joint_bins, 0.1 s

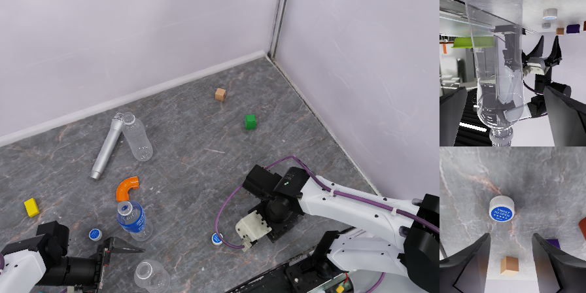R joints 28 68 36 -56 0 -74, 158 -260 52, 2 2 -100, 98 21 3, 46. L joints -9 92 48 -63 50 -68, 165 126 122, -30 -73 -61, 92 -38 1, 84. Camera -3 -2 848, 46 -21 -86, -42 -91 0

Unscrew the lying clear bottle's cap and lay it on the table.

127 127 141 112 127 127 141 137 128 141 107 125 140 254
